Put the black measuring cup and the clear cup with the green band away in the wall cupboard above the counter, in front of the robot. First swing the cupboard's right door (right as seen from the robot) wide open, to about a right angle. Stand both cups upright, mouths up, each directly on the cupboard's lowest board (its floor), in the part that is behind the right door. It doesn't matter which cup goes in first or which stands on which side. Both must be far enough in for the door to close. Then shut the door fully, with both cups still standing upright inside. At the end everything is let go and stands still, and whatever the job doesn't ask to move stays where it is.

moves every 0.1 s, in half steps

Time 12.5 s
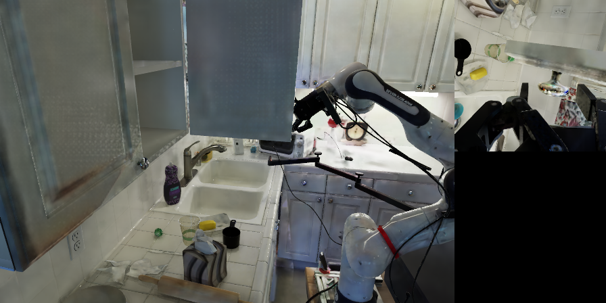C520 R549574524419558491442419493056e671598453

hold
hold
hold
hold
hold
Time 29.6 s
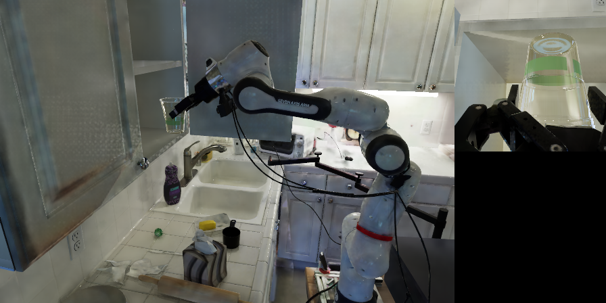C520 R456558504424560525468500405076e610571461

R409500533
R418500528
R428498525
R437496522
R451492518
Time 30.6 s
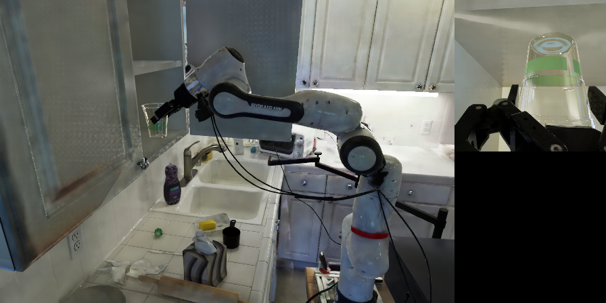C520 R442563509425562525467500405076e596572464

R474502511
R479506509
R483502508
R487502508
R489502507
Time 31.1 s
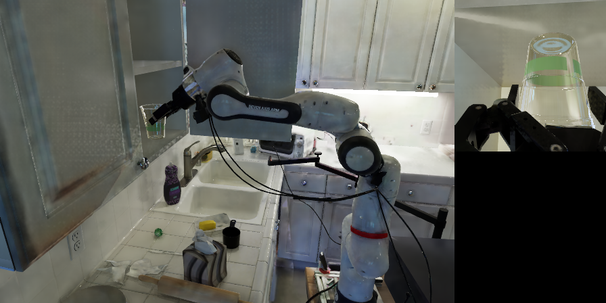C520 R440564509425561526467500405076e595572464

R489502507
R489502507
R489502507
R491502507
R494502503
R496502499
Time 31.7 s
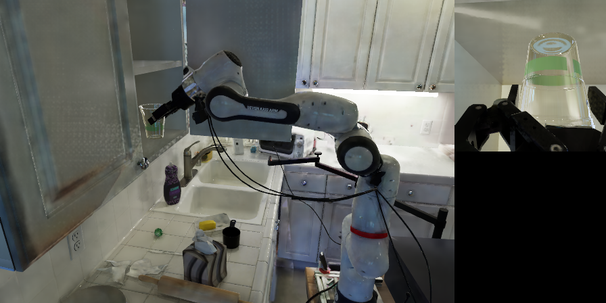C520 R439564510424560526468500405076e594572464

hold
hold
hold
hold
hold
hold
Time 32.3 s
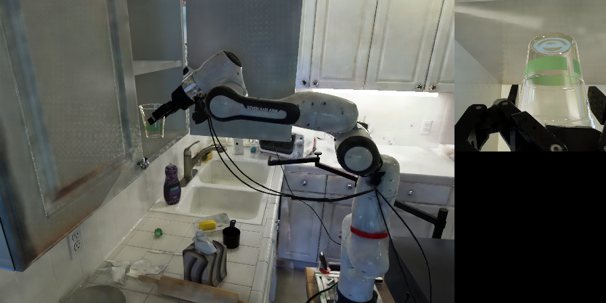C520 R439564510424560526468500405076e594572465

hold
hold
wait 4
R500500500498500498514
R500500500498500498512
R500500500498500498512
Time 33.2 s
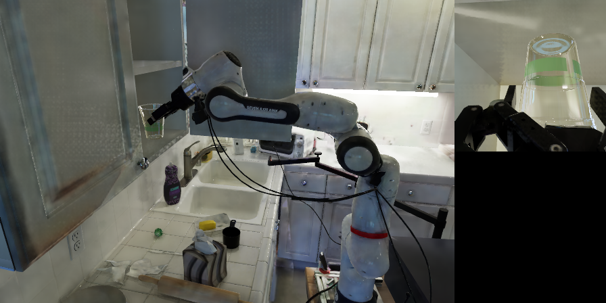C520 R439565510424560525468500405082e594572465

R502498502500500498506
R504494502
R504492502
R504490502
R504490502
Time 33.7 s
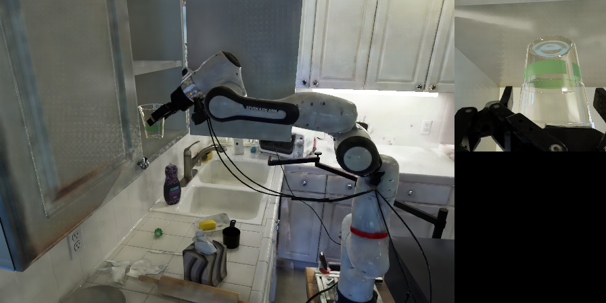C520 R438565510424560525468499405088e594572465

R504492502
R502496502
hold
R515498496
R527494491
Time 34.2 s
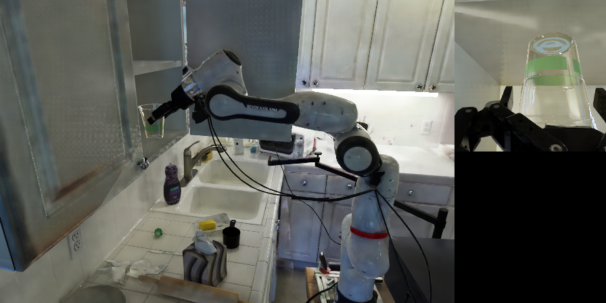C520 R439564510424560525469500405088e594572464

R557490483
R582490474
R586494471
R597514468500504498500
R601534468501508496500
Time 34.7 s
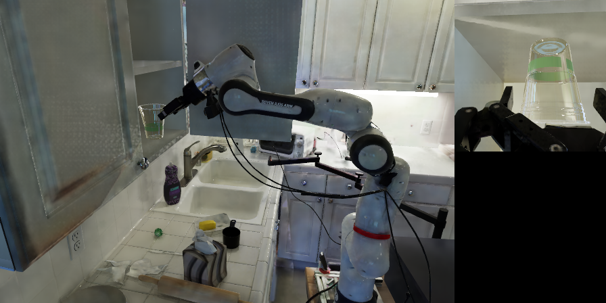C520 R448560508424560525469499405088e602571463

R605552469499512494500
R600570472499518494500
R596582478497522494500
R591592483497524494500
R568572490499520496500
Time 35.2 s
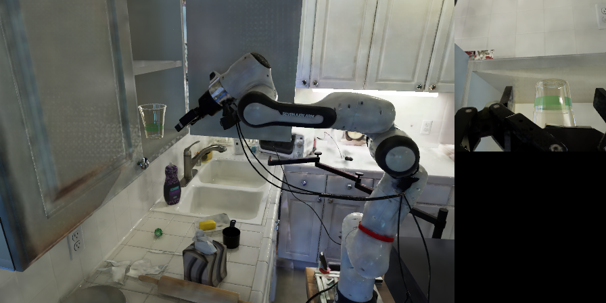C520 R463569504429564529462500408088e617571459

R561576496501520496500
R557580499501522496500
R558592501501526496500
R546572500502520498500
R544574502502520498460
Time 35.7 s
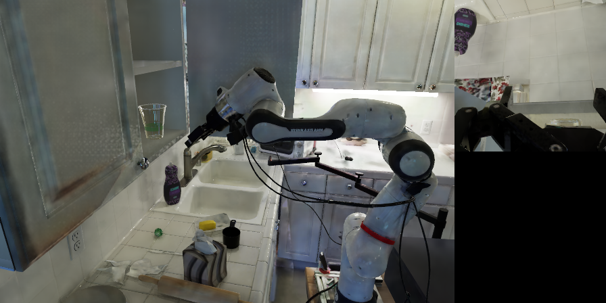C520 R472583503437569536451501413086e625572455

R544576504502520500460
R546588506502522498460
R536568505504518501468
R536570503506516503478
R538574505506518503487
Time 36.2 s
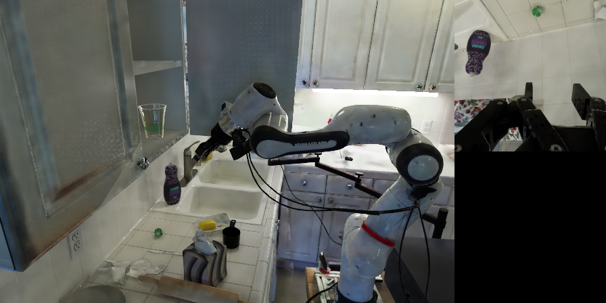C520 R478596504443572541444502418046e629573452

R542588505506518501500
R534568504506514503500
R534570504506514503500
R536574505506514503500
R539586507508516503500
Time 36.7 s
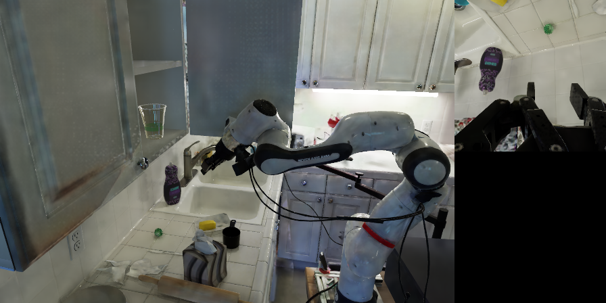C520 R484610505449573545437505422044e632574449

R532568504507512505500
R534570504507512505500
R537574507507514505500
R541584507508516503500
R533566506507512505500
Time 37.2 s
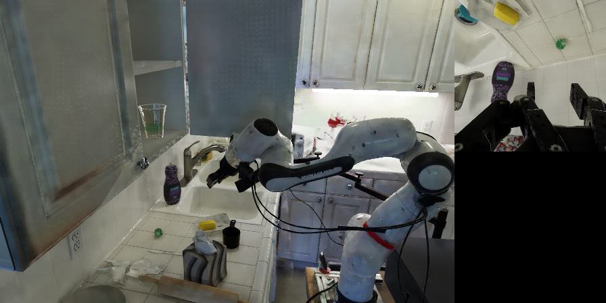C520 R489623506455574550432507427044e634575446

R535568507505512505500
R539570509505514507500
R545582510505518507500
R535564507505514507500
R539568507505516507500
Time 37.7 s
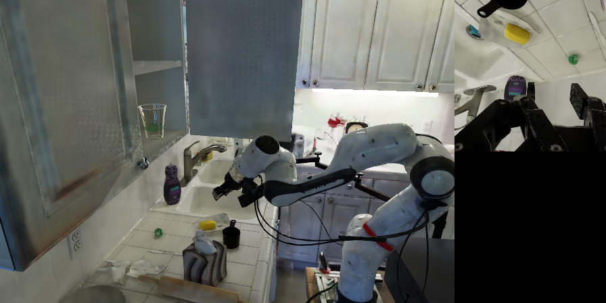C520 R495636508459575553426508433044e634576442

R543570509505518507500
R549580514505522509500
R539562511505518509500
R541564513503520508500
R545566514503522510500
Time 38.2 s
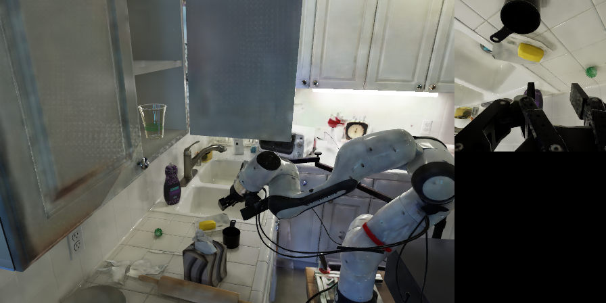C520 R502648510466575557419507442044e634577438

R550576516500526512500
R541560513503520510500
R542564515503522510500
R544568520502526512500
R546572522500528512500
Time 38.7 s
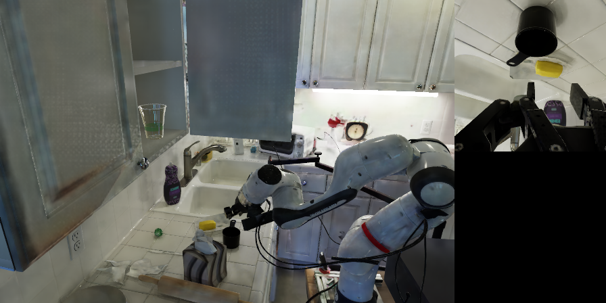C520 R509660513472575560411503455044e632578434

R538562519502522512500
R530556520503518510500
R520550521503514510500e473498489
R516548520501512508500e469496494
R510546517501510508500
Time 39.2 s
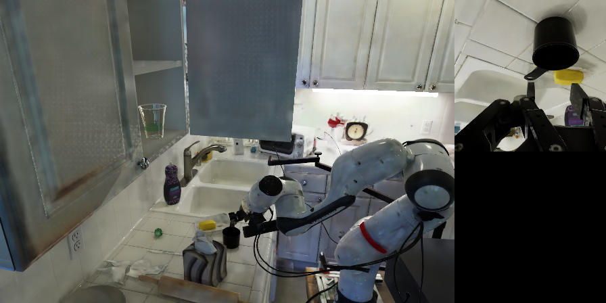C520 R514668517477574563406500465044e628578432

R506544513499508508500
R505538511499506506500
R503536506499504506500
R503532506501504506500
R503532506501504506500
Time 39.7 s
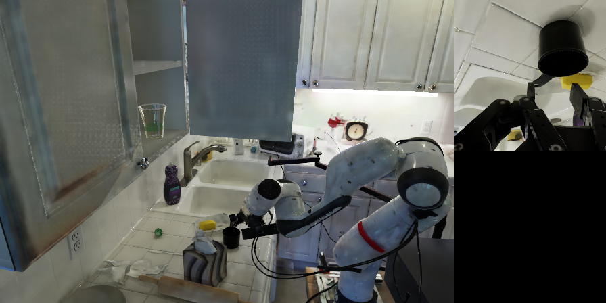C520 R515672519479575563405499469044e624577432

R503532504501504506500
R504528502
R502522498e490498503
R501518496e494498501
R501516496
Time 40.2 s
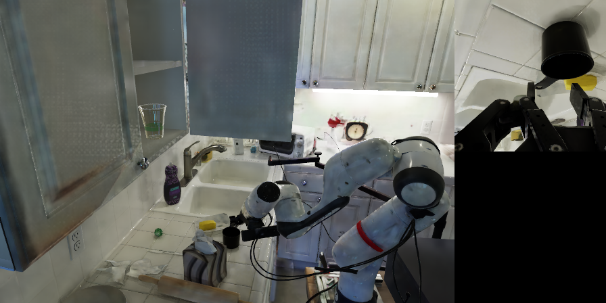C520 R515674521479574564404498471044e622576432

R501516494
R501514494
R501514496
R502510498
R502506500
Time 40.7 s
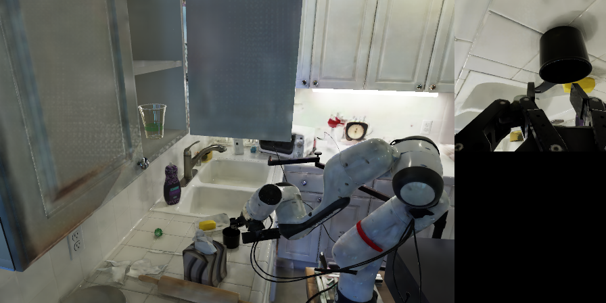C520 R515676520478574563405496471044e621576433

hold
hold
hold
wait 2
R498518516
R498540532
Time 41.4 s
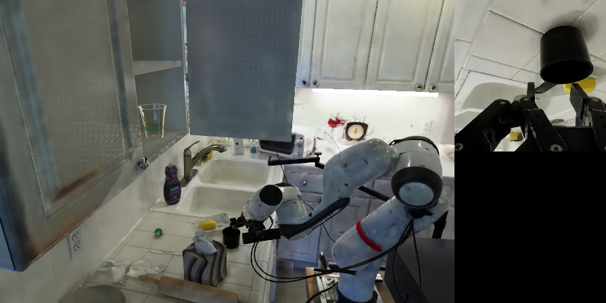C520 R515677521477573564405496470044e619576433

R492558545
R488570551
R480562546
R473550541
R470534532
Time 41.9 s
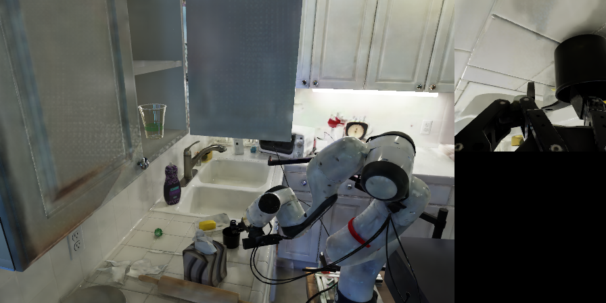C520 R516688529478573564404497471044e605574437

R469524524
R474512515498500502460
R477502509498498502460
R481496506500498502460
R485492504500498502469
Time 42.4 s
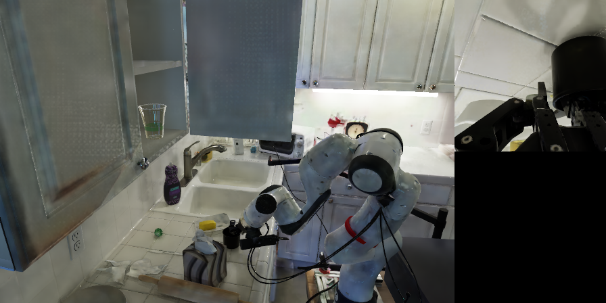C520 R514691531478574563405497470018e600573442

R487492504502500502478
R490494503502500502487
R490494503500500500491e502498512
R494496503500500500491e504496513
R496498503500500500491
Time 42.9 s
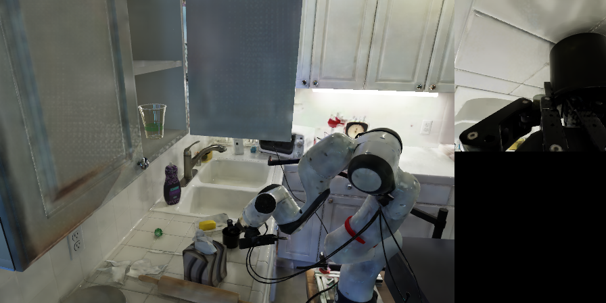C520 R513690531477574563405496470009e600573443

hold
hold
hold
hold
R502484498
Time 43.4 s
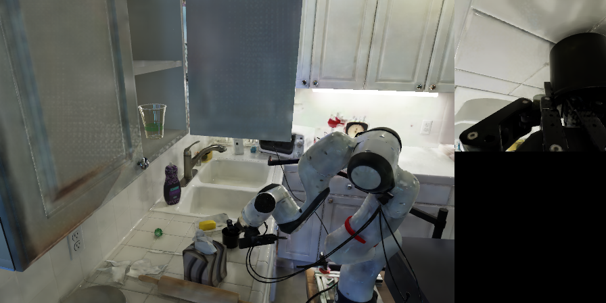C520 R512691531477574563405496470009e601573444

R502470500
R502446500
R506424501
R508436499
R512456498
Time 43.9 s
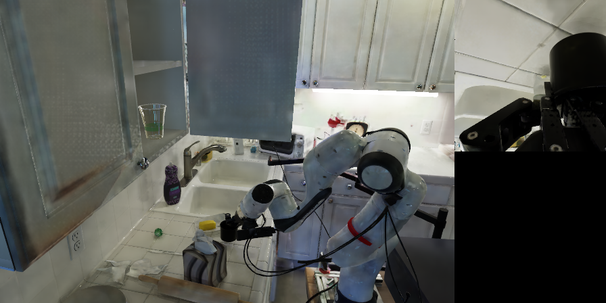C520 R510682532477575562405495471009e606573443

R517478496
R521492497
R520496499
R518496498
R514494498
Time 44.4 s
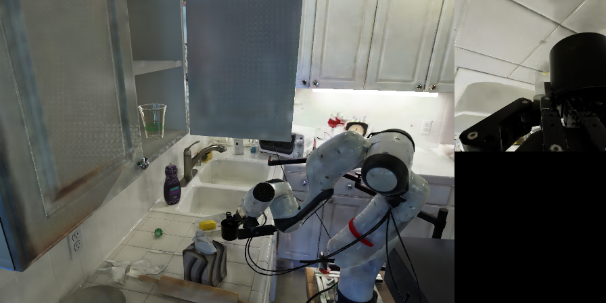C520 R512681532477575563405496470009e608573441

R510494497
R504496499
hold
hold
R496502498
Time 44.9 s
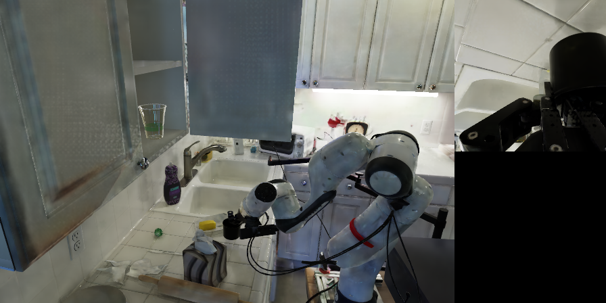C520 R513680531477574564405496470009e609574439

R494502497
R494502497
R496502499
R496502499
R496502499
R496502499
R496504499
R496504499
R498504500
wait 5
R499498504
R491468495500498500491
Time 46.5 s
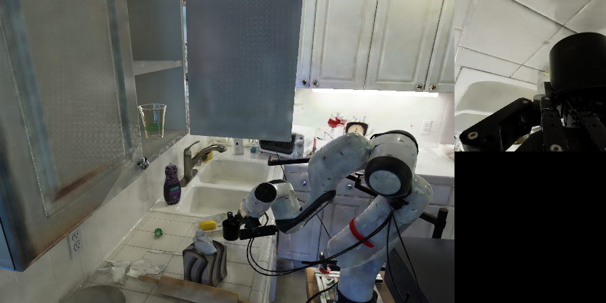C520 R513681531477574563405496470009e609574439

R482438486500494500491
R466400467502490500491
R462372453504486499491
R461358443504484499491
R464354437504482497491
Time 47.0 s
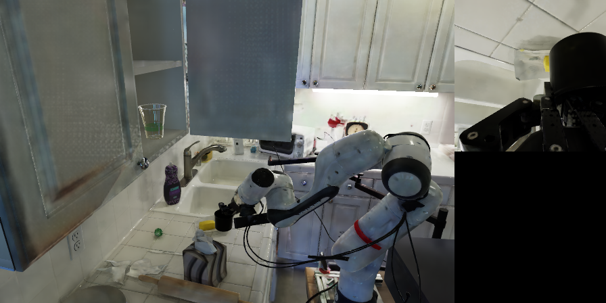C520 R504663525471574561408494462009e619574438

R468356435502480496491
R470360438501480496491
R474360438499480496491
R475362440499480496491
R479362441499478494491
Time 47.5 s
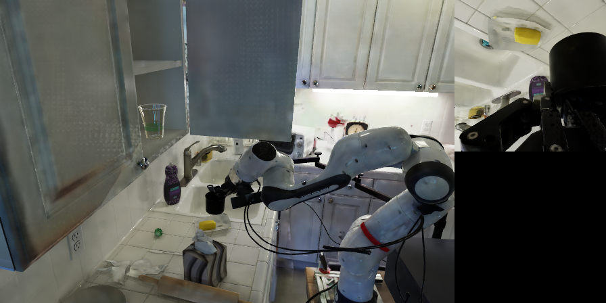C520 R495637513462572558414495450009e630576438

R481362441499476494491
R483362441497476494491
R483360441497474494491
R483362439497472494491
R481364439495472493491
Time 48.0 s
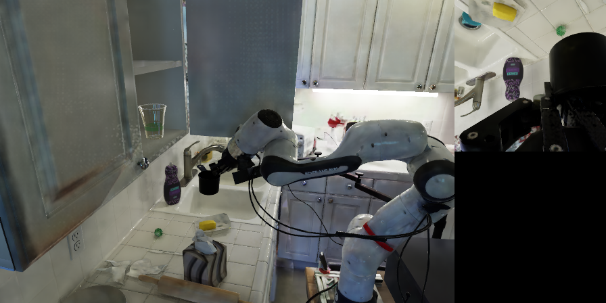C520 R490610502453572552423496436009e635577441

R480366437495470493491
R474368436495468493491
R464372435495466493491
R456376436495466493491
R445378439495466491491
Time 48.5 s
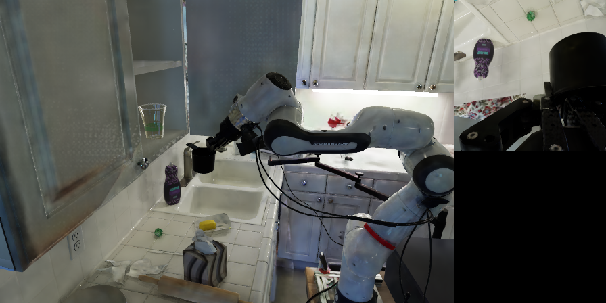C520 R485584489443571542438496422009e634576446

R437380442495466491491
R420386446495466491491
R406392450495466491491
R398418465495472491491
R392440478495476491491
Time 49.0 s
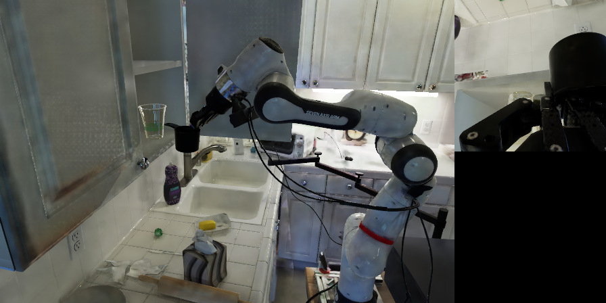C520 R473565479437571531453496412009e622572452

R393456486495480491491
R420474492497486492491
R422484496497490492491
R420490498497492492491
R426492499497492494491
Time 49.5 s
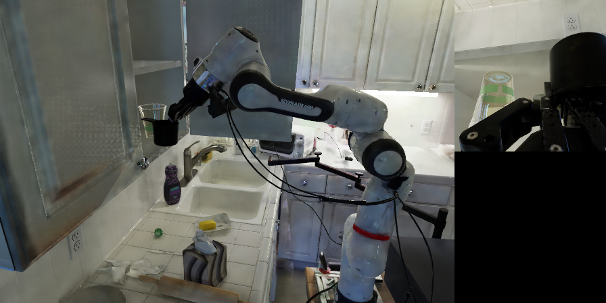C520 R456559479435572524461496408009e603571457

R419502504499494494491
R414508509499496494491
R418516510501498494491
R422518512501498494491
R436520514503500494491
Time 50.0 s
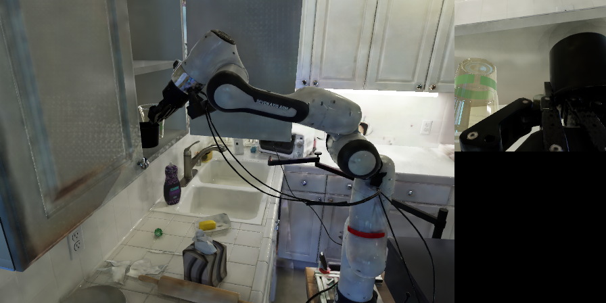C520 R441562480435573521463494407009e589574461

R446518513
R461516509
R471516506
R484516502
R494516499
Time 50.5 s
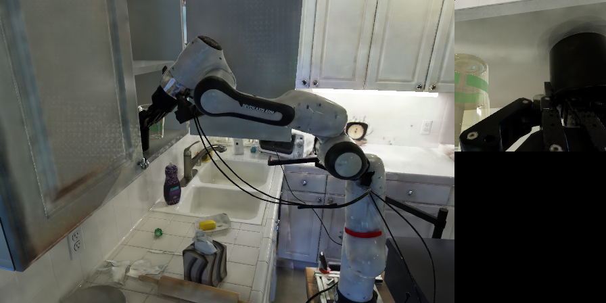C520 R434566482436573521464495407009e581576463

R498514498
R502512498
R502510498
R502510500
R502510500
R502510500
R502510500502500498535
R502508498502500498535
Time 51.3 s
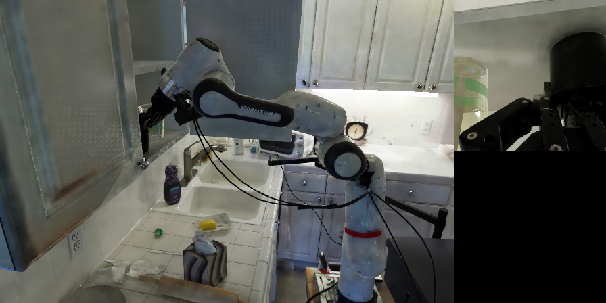C520 R434567482436574521464495407014e581576463

R502504498502500498534
R504502499502500498525
R504500499500500500517
R504500501500502500508
R504500501
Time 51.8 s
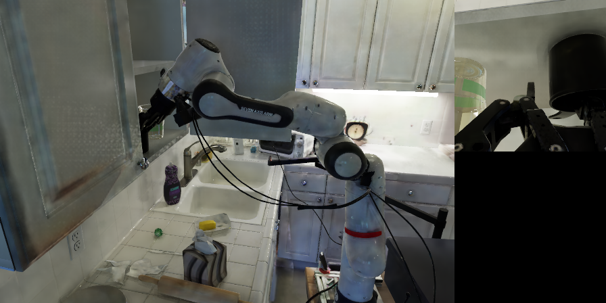C520 R433568481436574522464496407044e581576463

R504500501
R504500501
R504500501
hold
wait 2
R530464490
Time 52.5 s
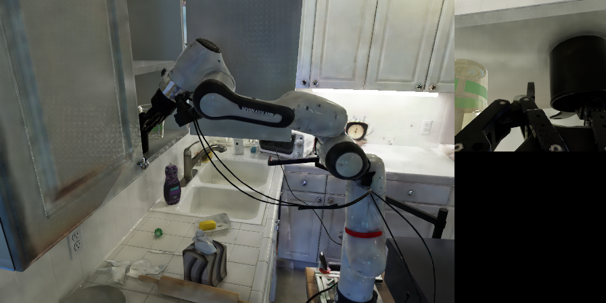C520 R434568481437574522463496407044e582576463

R559428479
R557432481
R546450484
R522478489
R503500494
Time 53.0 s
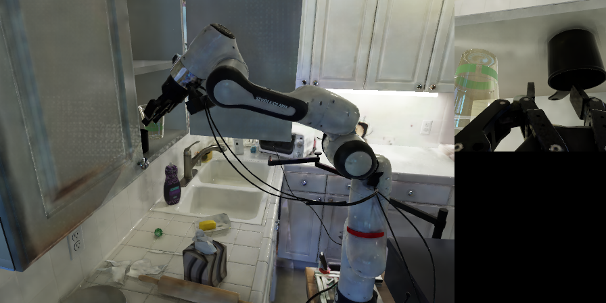C520 R442558479435572524462497407044e587574461

R494508497497498496500
R494508497
R494504497
R495498495
R495494495
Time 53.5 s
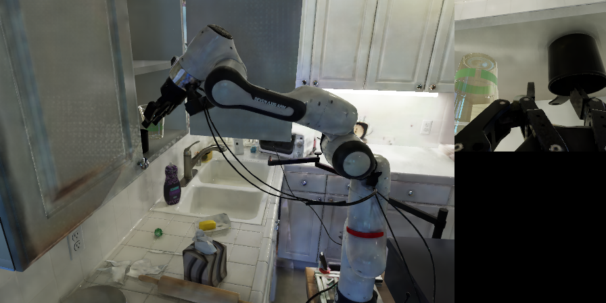C520 R442559479437574523462497407044e585575461

R497494496
R498496498
hold
hold
hold
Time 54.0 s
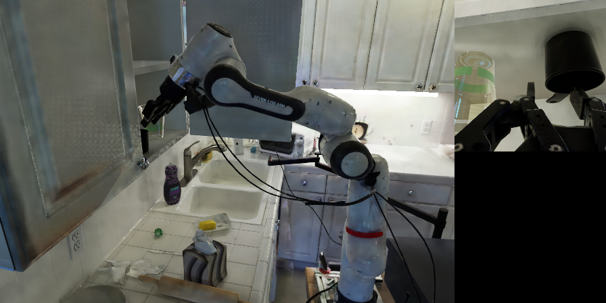C520 R441559479436574522463495407044e584575462

hold
hold
hold
R529498494
R558496485502498498500
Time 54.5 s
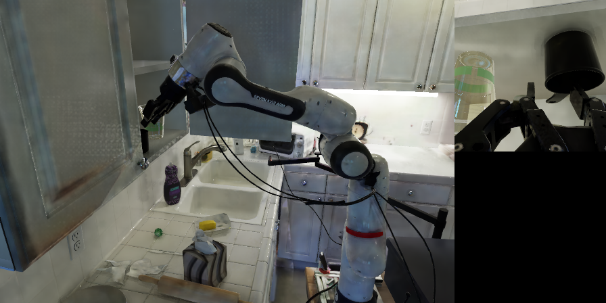C520 R442558478436574521463495407044e585575461

R563496484
R586494487502498498500
R602496491502496498500
R614498494502496496500
R595502502
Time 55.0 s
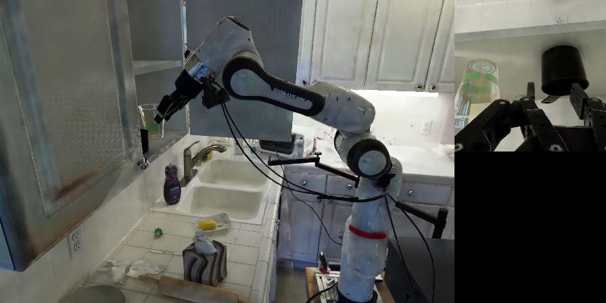C520 R454554475436574519467496406044e596572459

R598504508502498496500
R599504515501496496500
R608502520501494496500
R590502519
R594500520500496498500
